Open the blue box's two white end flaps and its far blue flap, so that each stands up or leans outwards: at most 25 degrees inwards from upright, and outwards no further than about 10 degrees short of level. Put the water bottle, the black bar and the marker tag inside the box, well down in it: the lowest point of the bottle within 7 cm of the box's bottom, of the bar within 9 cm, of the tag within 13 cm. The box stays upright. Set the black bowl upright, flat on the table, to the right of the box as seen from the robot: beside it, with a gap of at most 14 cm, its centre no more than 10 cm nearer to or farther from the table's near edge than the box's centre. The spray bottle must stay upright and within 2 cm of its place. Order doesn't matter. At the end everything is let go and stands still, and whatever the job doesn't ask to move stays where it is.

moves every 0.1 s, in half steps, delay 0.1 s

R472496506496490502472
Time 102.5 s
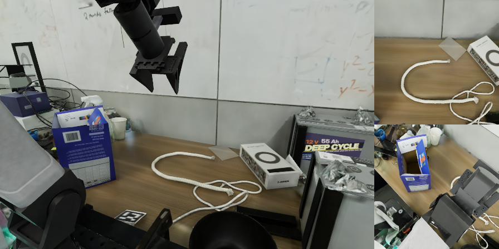C520 R482520374529570565591501458074

R442492512493482503472
R401488516485468505485
R370498515477460506507
R357510509467456507500
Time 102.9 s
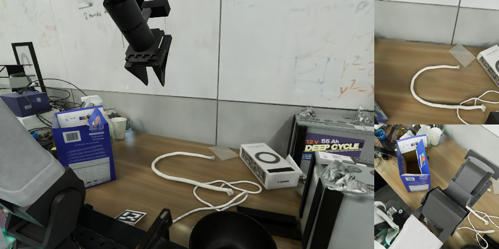C520 R473514379521568570595501469047

R358522505461458505500
R362528498457460503500
R366526496457462500500
R369522495459464497500
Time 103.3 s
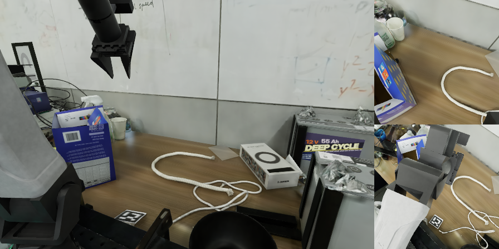C520 R445510385498575566600502501045

R371520496459464492500
R372522494459462490500
R375522494458462487500
R388524491459464485500
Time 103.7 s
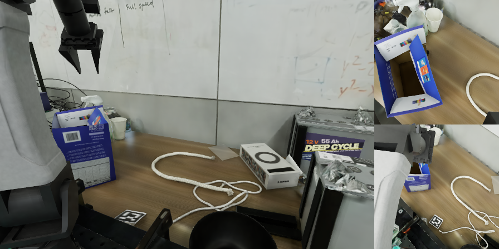C520 R421507390484581556597502525045

R402526485462466485500
R446534474467478485500
R483538467471488486500
R510540463474494485500
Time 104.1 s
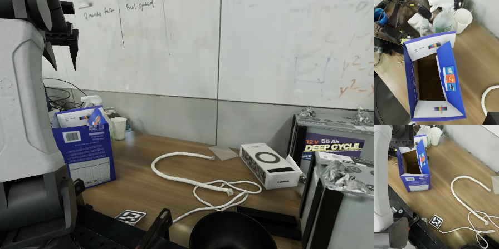C520 R407506392480585548593501537045

R510534473479496488500
R506534480482496491500
R504532483484496492500
R503530488486498493500
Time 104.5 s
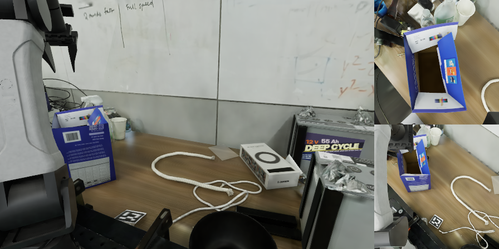C520 R409507390482588544593500538045

R501522491489498495500
R499514494495498497500
R499504497
hold
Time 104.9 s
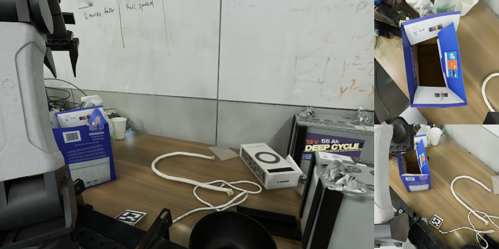C520 R409510389484590539592500538045

hold
R485510519506500502500
R473518537514498504500
R454530573526498508500
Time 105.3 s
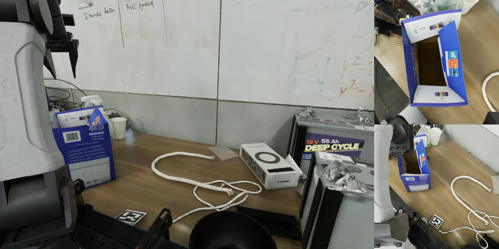C520 R408512389484591538592500539045

R440536602537498510500
R432532625546498514500
R427530639551500514500
R425538647552500515500
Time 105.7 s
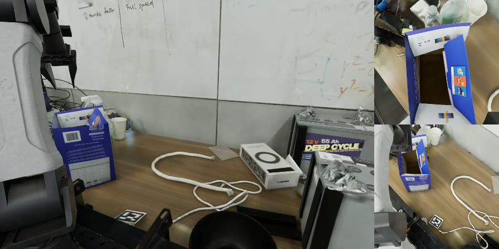C520 R400520400479585548591498542045

R425542647551500514500
R426542645551498514500
R423536646553498514500
R425532642552498515500
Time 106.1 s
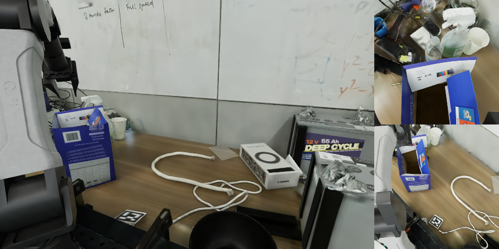C520 R389531417474574562590495544045

R426530641552498515500
R434526629548498515500
R441522619544498513500
R460500586536500511500
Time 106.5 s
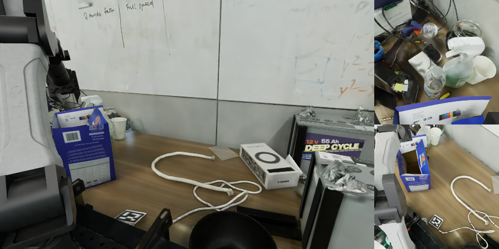C520 R379542433469562572589492546045

R475476560529502510500
R484452542525502509500
R489450536522502507500
R493458529517504507500
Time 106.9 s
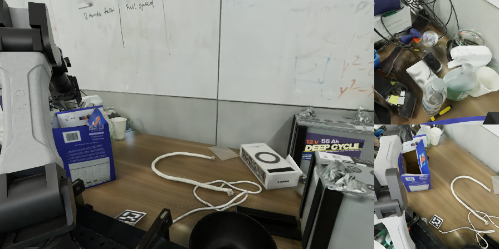C520 R377544437467557575588491546045

R493462524516504505500
R494468520513504506500
R496480514508502503500
R498492506
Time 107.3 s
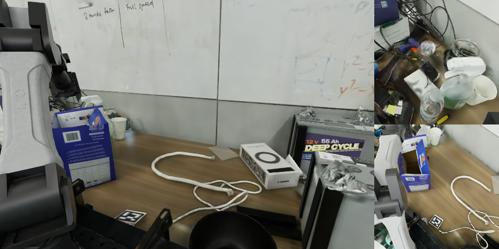C520 R376539440467551579589490544045

hold
R501508498
R502510497
R502510497
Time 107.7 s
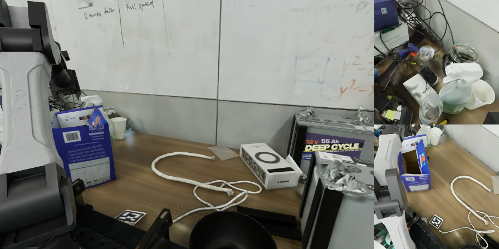C520 R376538441467550580589489544045

R502510497
R502510497
R502510497
R502510497
R502510497
R502510497
R502510497
R502508497
R502510497
R502508497
R502508497
R502508497
R494524513497500501500
R484542528495500504500
R476554544494498506500
R472552549494498508500
R475536548498500511500
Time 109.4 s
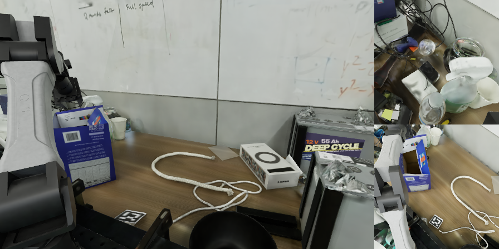C520 R373550446468554578589489544045

R476522547499500512500
R479524539498498511500
R482528534496498509500
R486522529497498508500
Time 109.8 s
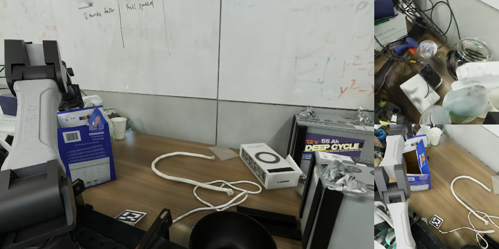C520 R369554453466551579589491545045

R488526528496500507500
R495526516494500506500
R501520506492500504500
R507508497491500506500
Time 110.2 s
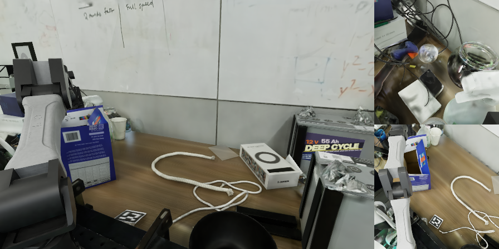C520 R366556457465550580589491545045

R506508499492500504500
R506508499492500504500
R506506499492500504500
R506506499494500506500
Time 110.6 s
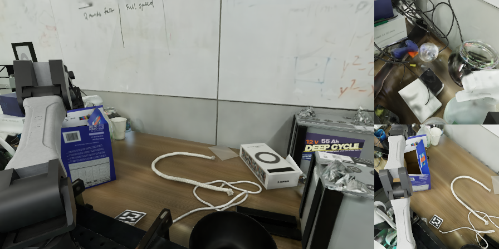C520 R366557457465551579589492545045

R506506499495500504500
R506508499
R506506499496502502460
R507508500497502501460
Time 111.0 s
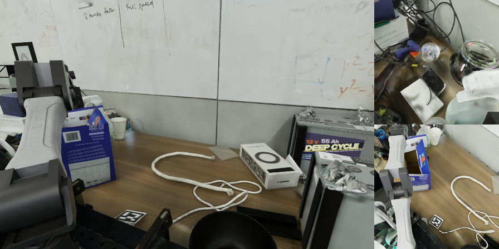C520 R366556457464551578589493545039

R502508497497500501468
R493510493498498499475
R497510493498500499475
R499510494499500497475
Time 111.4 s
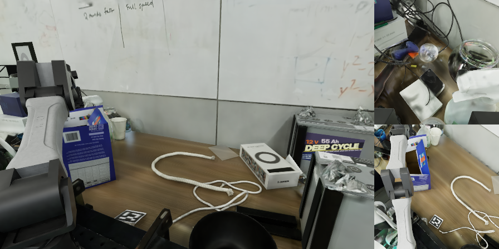C520 R367556458463550578589495545026

R501510496
R502512494
R503510495
R503510495
R503510495
R503510495
R505510496
R505512496
R496488492499500497490
R486468488503498499490
R479444484506496502490
R470422480508496503490
R463400476511494505490
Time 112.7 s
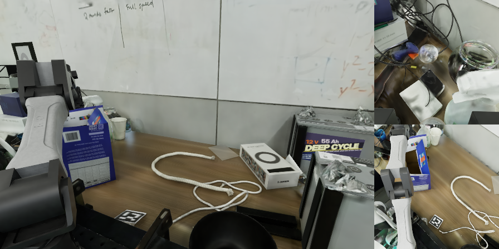C520 R367556458463550578589495545026

R454376475517492507490
R456340476524494511490
R461304479531494515490
R476262486539496521490
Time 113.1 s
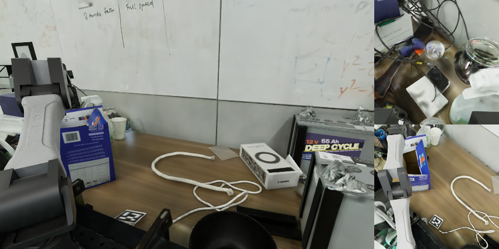C520 R363554453462553576588495548026

R490230493547498524490
R500216493550500526490
R504218486550500526490
R508230477548500525490
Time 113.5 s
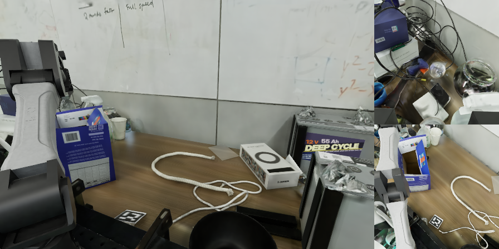C520 R363533452458543580588495548026

R512238472547500524490
R523246462544502524490
R534246453544502524490
R572272445537506520490
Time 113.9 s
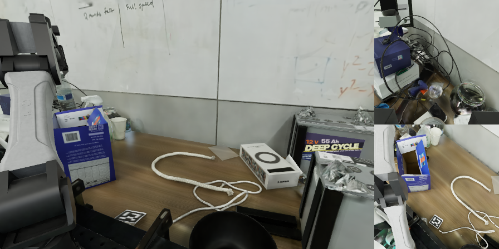C520 R364511449456531584588496547026

R607300439532508516490
R632340446526512512490
R650362462524514511490
R651382468522514510490
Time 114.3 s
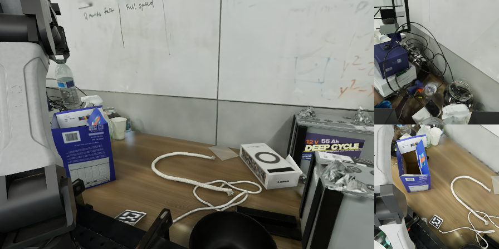C520 R382497438461532586590497543026

R644394463521512509490
R633398458520510506490
R628396455518508505490
R629402453518506502490
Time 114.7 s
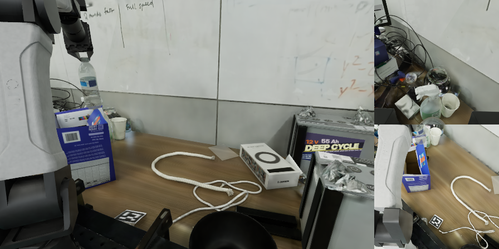C520 R406497434469537588594499533026

R634416449514506500490
R636436451511508498490
R632450453508506496490
R627460457509506494490
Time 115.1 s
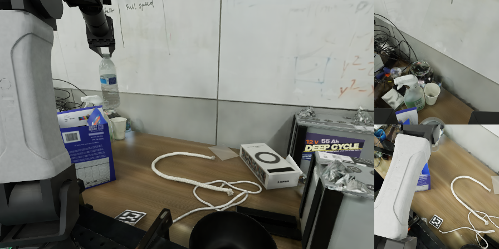C520 R430496428477541588597502525026

R625468460507506493490
R624474462508506491490
R620476467510506492490
R618482470511506491490
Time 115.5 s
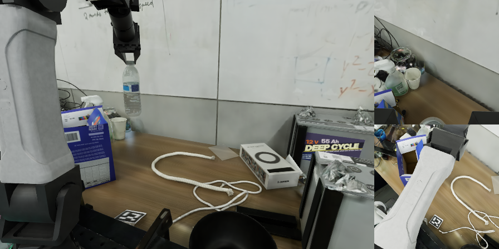C520 R453504423485549586599504516026

R615486475511506491490
R604498480512504489490
R595510486513504487490
R580530495516502487490
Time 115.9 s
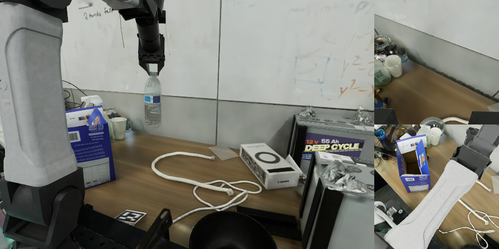C520 R470514417490555583600506508026

R569534507520500484490
R556536520525498483490
R551536531529498481490
R547542538531498482490
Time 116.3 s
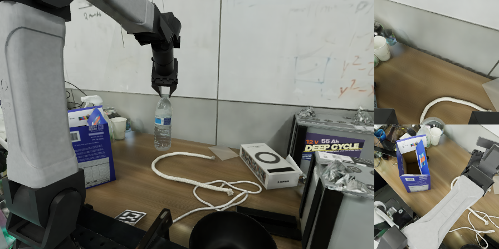C520 R479534411493562578600508503026

R546546542529498481490
R542536545532498480490
R540522548532498480490
R536500550535498480490
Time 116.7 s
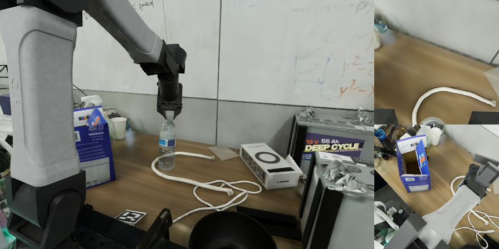C520 R481552410493563577600508502026

R534488554535496480490
R528490545531496482490
R523504537525496483490
R523502527517498485490
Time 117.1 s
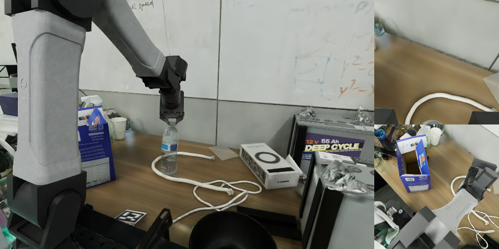C520 R482556413494556582600505503026

R521498519512500486490
R521498512508502488490
R521498509506502487490
R521498509505502489490
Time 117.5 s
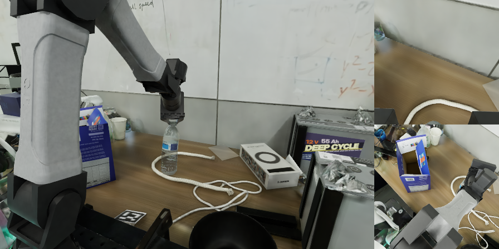C520 R483556415494553585600504504026

R521498509505502489490
R519496508505500489490
R516496505504500491490
R515496503503500492490
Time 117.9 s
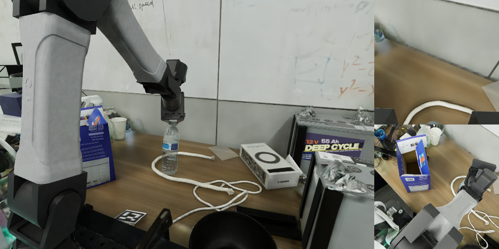C520 R483556416495552585600503505026

R512496501502502494490
R510496499
R504496501
R504496501
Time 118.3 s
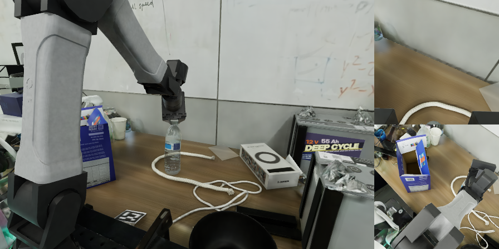C520 R484556416495551586600500506026

R504496501
R504496501
R503496499
hold
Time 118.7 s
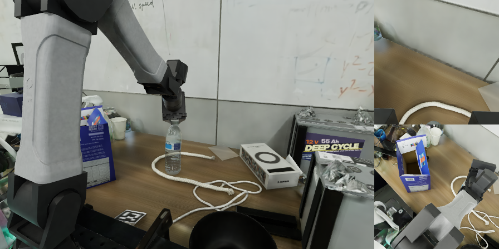C520 R485556416496551586600500505026

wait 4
R498478499508500498490
R497460498517500497490
R495458497530498494490
R496456499543498490490
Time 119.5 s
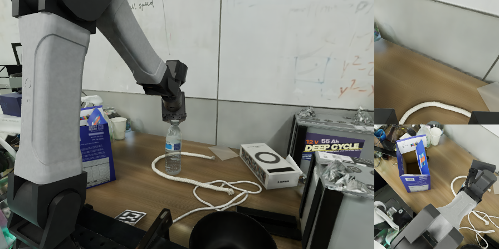C520 R485556415498549587600498503026

R496464507543496490490
R494472513538494489490
R495482516529492493490
R493492517522492495490
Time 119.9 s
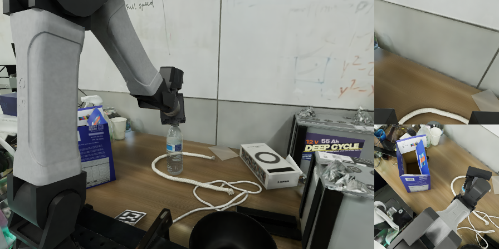C520 R485556413502536593600493501026

R491492518516490498490
R486492514512490501490
R483492511508490503490
R482494510506490502490
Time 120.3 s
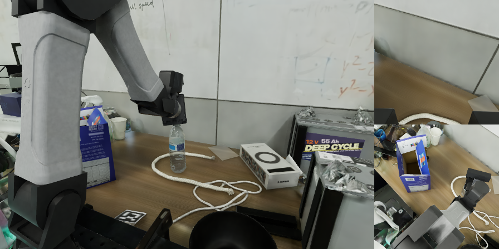C520 R486556414503532595600492500026

R482492510506490502490
R482494510506490502490
R483494508506490502490
R483494508505490503490
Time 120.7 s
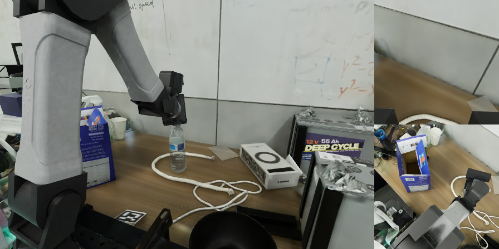C520 R487556415503531595600491500026

R484494506503492502490
R488494504503494502490
R491494503
R496494502
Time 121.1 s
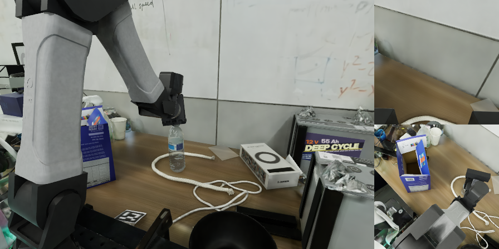C520 R485556415499531595600492503026

R498494503
R501494503
R501494503
R502494501
